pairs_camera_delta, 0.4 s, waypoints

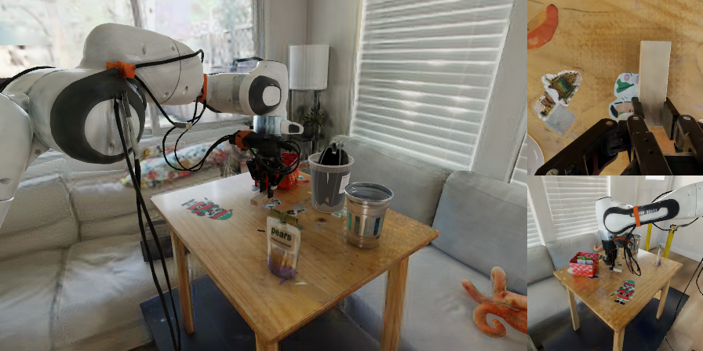R 9 47 864, -4 96 28, -83 -19 53, 23. Camera 402, -2 -93 -38

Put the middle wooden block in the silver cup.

position x=+79 y=-66 z=-123 rotation rx=+13.8 ry=-13.8 rz=-7.5 grip=-23
